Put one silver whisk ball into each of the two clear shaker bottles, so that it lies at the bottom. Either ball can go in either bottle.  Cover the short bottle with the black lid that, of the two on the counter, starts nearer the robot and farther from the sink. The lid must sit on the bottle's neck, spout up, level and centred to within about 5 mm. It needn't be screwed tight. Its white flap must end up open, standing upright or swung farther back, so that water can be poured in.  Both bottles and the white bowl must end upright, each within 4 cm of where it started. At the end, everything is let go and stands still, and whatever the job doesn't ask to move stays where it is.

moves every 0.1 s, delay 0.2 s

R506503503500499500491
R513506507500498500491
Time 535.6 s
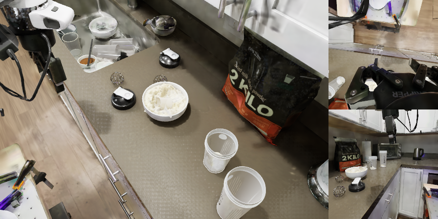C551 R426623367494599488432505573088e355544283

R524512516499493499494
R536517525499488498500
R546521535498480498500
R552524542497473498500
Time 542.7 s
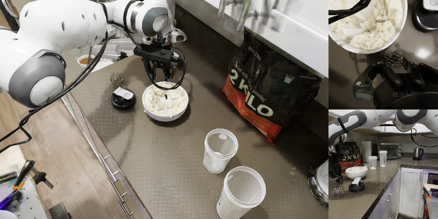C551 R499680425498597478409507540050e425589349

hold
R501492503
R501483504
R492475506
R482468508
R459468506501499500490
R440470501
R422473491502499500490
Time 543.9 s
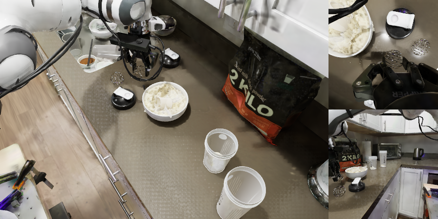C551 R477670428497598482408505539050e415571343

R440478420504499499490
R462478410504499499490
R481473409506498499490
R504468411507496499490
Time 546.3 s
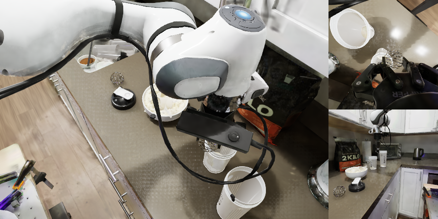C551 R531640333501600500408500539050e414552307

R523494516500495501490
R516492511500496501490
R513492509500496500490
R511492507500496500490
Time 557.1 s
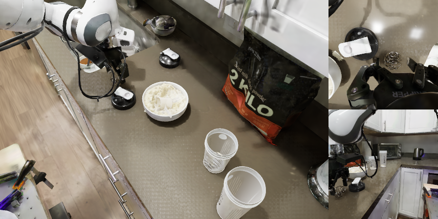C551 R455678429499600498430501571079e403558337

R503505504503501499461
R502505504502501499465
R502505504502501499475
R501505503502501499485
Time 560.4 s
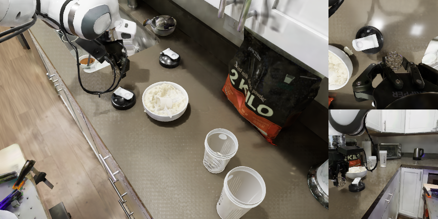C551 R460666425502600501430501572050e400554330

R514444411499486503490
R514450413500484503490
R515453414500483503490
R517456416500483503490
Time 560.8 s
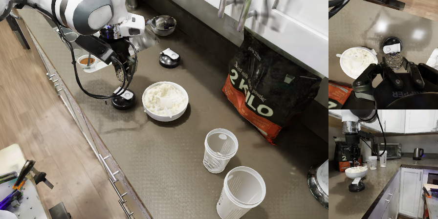C551 R469650402502600500425502566050e393546316

R519458417500482503490
R522461419501482503490
R524463421501481503490
R528465423501481503490
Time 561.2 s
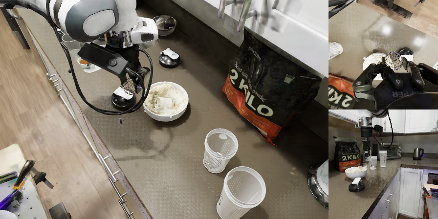C551 R478639378502600499416502555050e387542304

R530467425501480503490
R535469428500480502490
R540469430500479502490
R546471434500479502490
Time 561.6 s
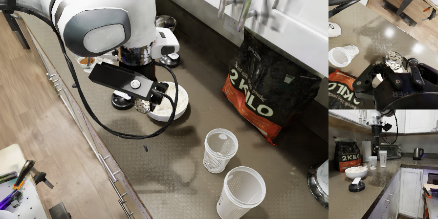C551 R489632354502600500409502541050e384541298

R551473436499478502490
R558478441499478503490
R564483445499478503490
R570489451499477503490
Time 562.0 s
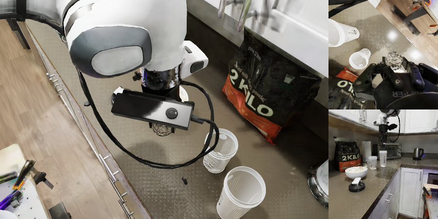C551 R502626333503600500403503525050e387541296

R574492455500477504490
R575497462500479504490
R576499468500482504490
R570501476500486503490
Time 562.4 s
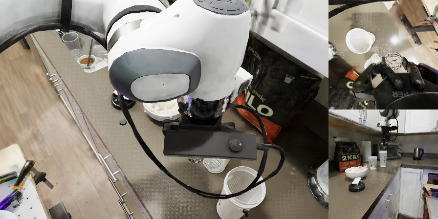C551 R521625315503600499400503506050e400545300

R563502483501488503490
R550500490501491503490
R539497495502493503490
R524493500502494503490
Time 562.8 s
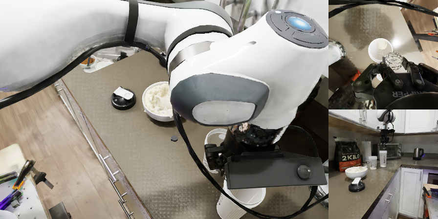C551 R537628306503600498400502497050e416552303

R514490503503495503490
R506489505503495502490
R502488505503496502490
R500488505503496502490
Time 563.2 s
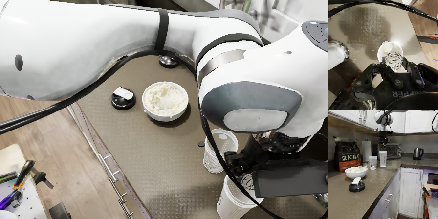C551 R547630303502600497400501494050e425559305

R499489504503496502490
R500491504503497502490
R500494503502498501490
R501497502
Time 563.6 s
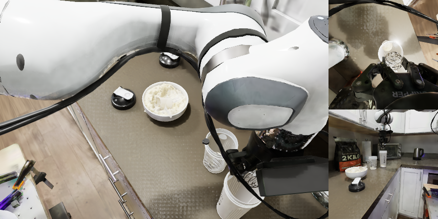C551 R547629304501600498400501493050e426560305

hold
hold
hold
hold
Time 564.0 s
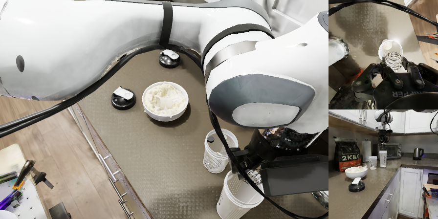C551 R547627305500600500400500491050e427560304

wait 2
R499508498
R499516497
R499526498
R499533498
R500531499
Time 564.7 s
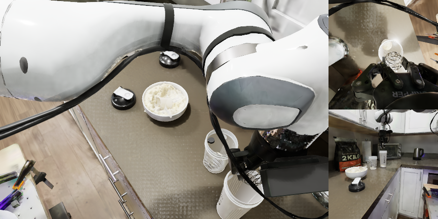C551 R547628305499600500400499491050e428561304

R500526500
R500516501
R500508501
R501504501501499498514
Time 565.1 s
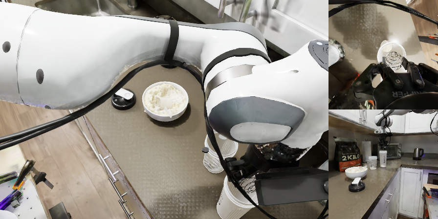C551 R547637304498600499400498491050e428561305

R501502501501499498514
R499502501501499498513
R498501500
R497500500
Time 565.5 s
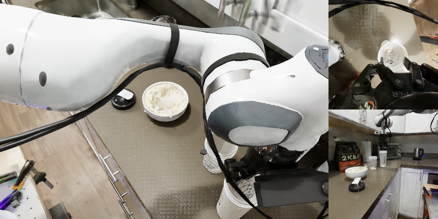C551 R548638304499600499400499491062e428561305

R496498501
R497497501
R498498501
hold
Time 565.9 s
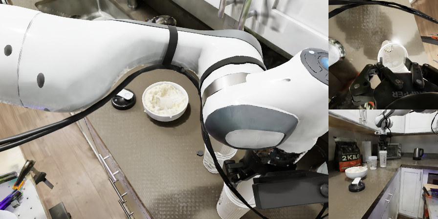C551 R547638304500600500400500491064e428561304

hold
hold
hold
hold
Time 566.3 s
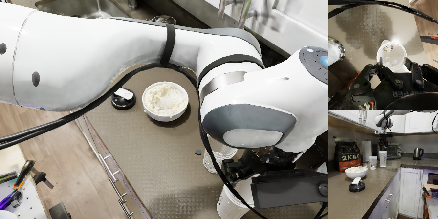C551 R547638304500600500400500490064e427560304

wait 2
R500493500
R500485501
R489481508501497500500
R477479515501494501500
R460485526503487502491
R445492534505482503491
R434500540506478504494
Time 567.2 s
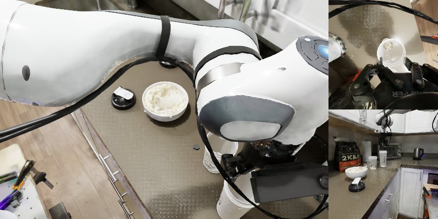C551 R545634307501600502401502487062e424558304

R429506544506476503500
R429511547506476503500
R430515549506476502500
R432518552506477502500
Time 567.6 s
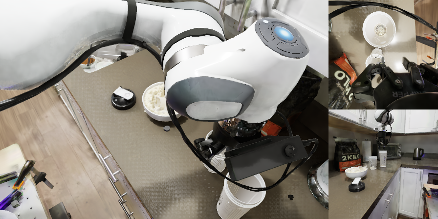C551 R530634321496600508406499466054e414551304

R435519553506478503500
R437520555506480503500
R441521557506481503500
R444521559506482503500
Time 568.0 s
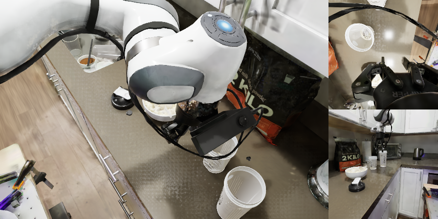C551 R511640338490599512417499444054e404546304

R447522560505482503500
R450521562504483503500
R453521564504484503500
R456520568504486503500
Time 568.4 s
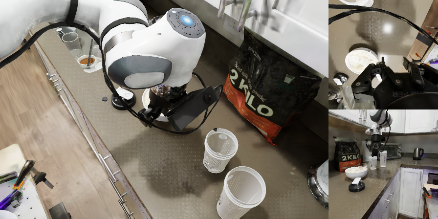C551 R494647358484598514429499429054e399545305

R459520571503488502500
R464519570502491502500
R469519569501494502500
R476516561
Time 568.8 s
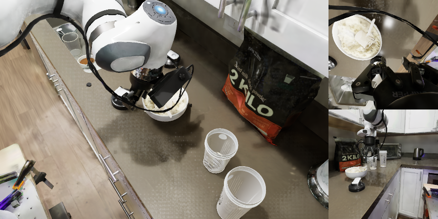C551 R479653379479597515441500419054e398545309

R482512555500500501500
R491506544
R496503535500503501500
R502501523500503502500
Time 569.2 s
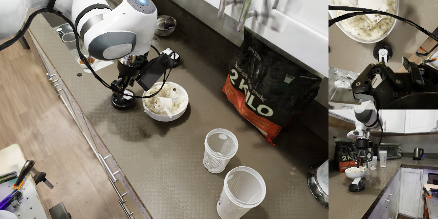C551 R468657396478596515447501415054e398547314

R506500515500504502500
R508500510499504501500
R508500508499504501500
R508500508499503501500
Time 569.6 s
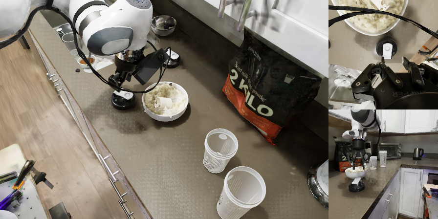C551 R466658401477596515447501415054e399547316

R508500508499503501500
R507500507
R504501504
hold
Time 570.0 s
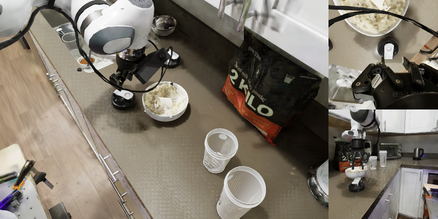C551 R467658402478596516446501416054e400548317

hold
R498498498
R497497497
R498498497
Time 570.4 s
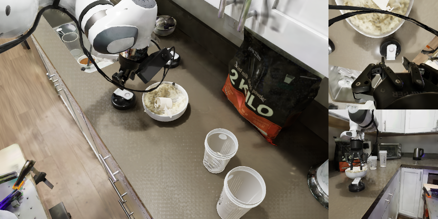C551 R468658404477596516444500417054e402549318

R499498497
R499499497
R499499497
R500499498
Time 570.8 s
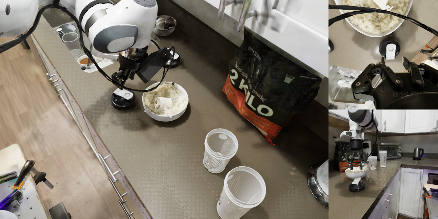C551 R468658404477596515445500417054e402549318

R500499498
R497506499
R494514501
R491528503
R490542506
R492545508
R494543509
R496534508
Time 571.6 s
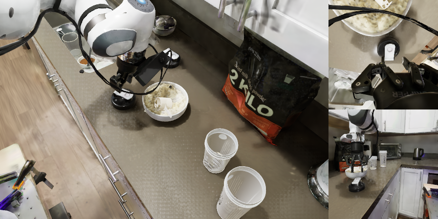C551 R465663404476596513445498416054e402550319

R498525507
R499516506503500498500
R500510506503500498500
R501507505503500499500
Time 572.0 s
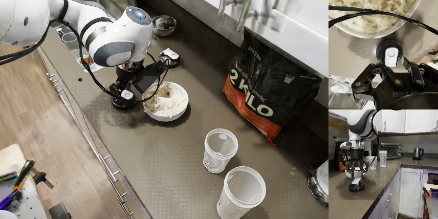C551 R464672404475596512446497416054e405552322

R501506505503500499500
R501506505503500499460
R501506505503500499460
R500506504503500499460
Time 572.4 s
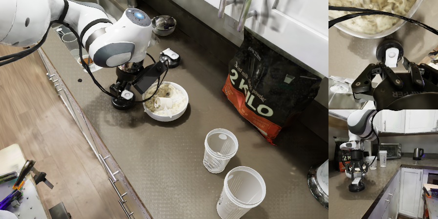C551 R464673405476596512446497416053e405552323

R500505502502500499460
R500504501502500500468
R500504501502500500468
R500504501502499500468
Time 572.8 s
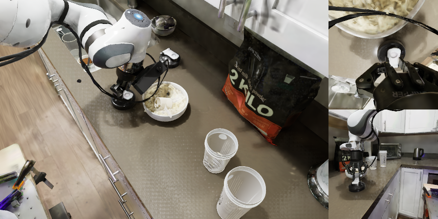C551 R464673406477596514445498416032e405552323

R500504500
R500504500
R500504500
R500504500
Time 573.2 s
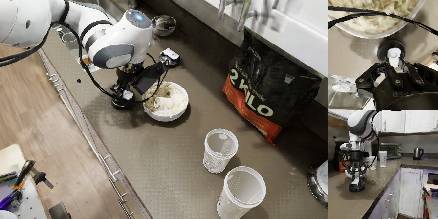C551 R464673406476596515445499417032e405552323

R500504500
R500504500
R500504500
R500504500
R500504500
R500504500
R500504500
R500504500
R500504500
R500504500
R500504500
R500504500
R500504500
R500495500
R500487500
R497468496500502499490
R495450492500503499490
R490433478500511500490
R483424464499517501490
R482425446498523502490
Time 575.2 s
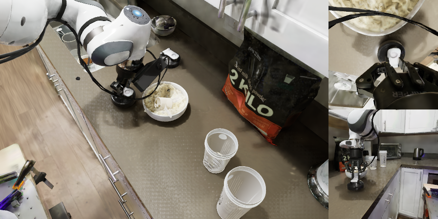C551 R464670407478596516445501416032e404551322

R483430434498525502490
R491438425498526502490
R499445422498525502490
R510452421498524503490
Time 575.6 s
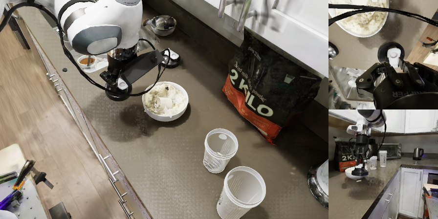C551 R464649396482596521430502429032e391544309

R519458423498524503490
R530465426498522503490
R538470429497521502490
R547475433497519502490
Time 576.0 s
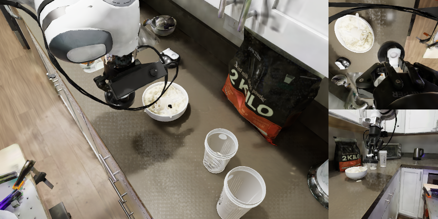C551 R470637375487596526415503447032e380541298

R553477438496519503490
R561479444496517504490
R568483450496516504490
R577489456496514504490
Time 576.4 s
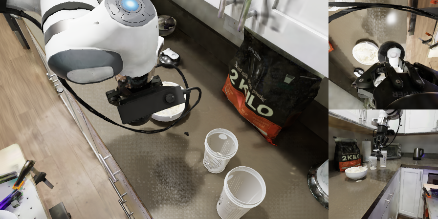C551 R484631356493595529407504464032e380541295

R582493461496512505490
R585497469496509505490
R586499476497507505490
R578501486498504505490
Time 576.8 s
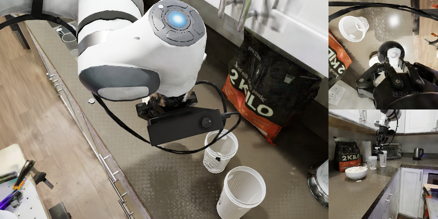C551 R502628344498596530403505476032e389542297

R570502493498502505490
R554500498498500504490
R542498501498499504490
R526495501499499504490
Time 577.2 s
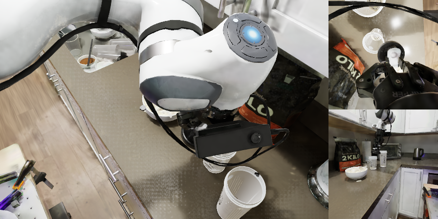C551 R526631338498596528401503483032e409548303

R514492499499499503490
R506490497499499503490
R501489496499499503490
R499489496499499503490
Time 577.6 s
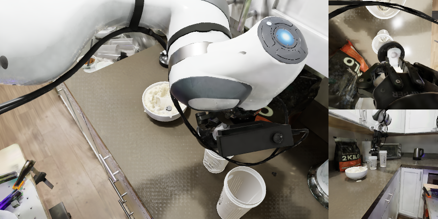C551 R535632339498596528401503483032e418553305

R498491496499499503490
R498493496499499503490
R499497497
R499499498
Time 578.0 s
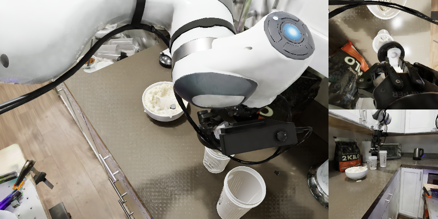C551 R535631338497596528402502483032e418554305

hold
hold
hold
hold
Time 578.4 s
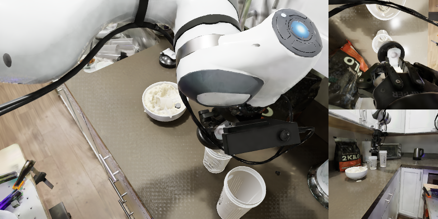C551 R535630338495596527402500482032e420555305

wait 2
R504504502
R510507505
R517514508
R524519512
R521524511
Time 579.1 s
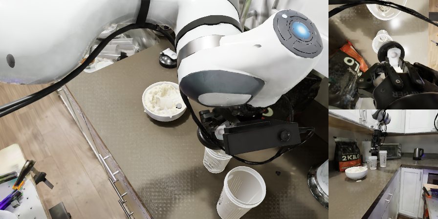C551 R536630338495596527402500482032e421556306

R517526510
R512524508
R509520507
R508516506502501498490
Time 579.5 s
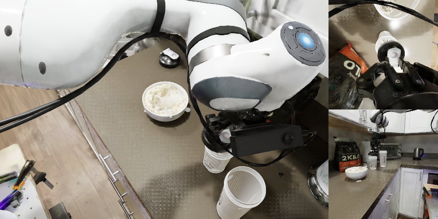C551 R539637339493597525402498481032e425559308

R505517504502501498490
R504519503
R504518502502501498490
R503512503503501498490
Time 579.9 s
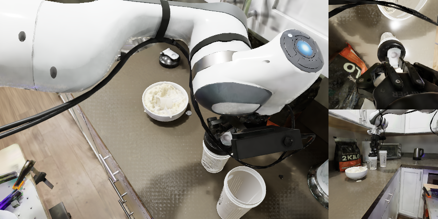C551 R541640340493597525402498482032e427561308

R502507503503501498490
R502505503503500497490
R502505503503500497490
R502505504503500497490
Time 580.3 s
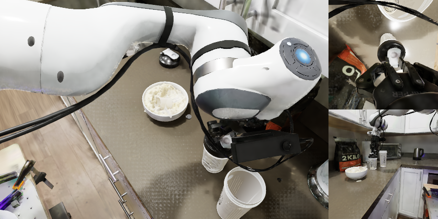C551 R541643339493597525402497482032e428562308

R502505504503500498490
R500505503
R499504501
R498504501
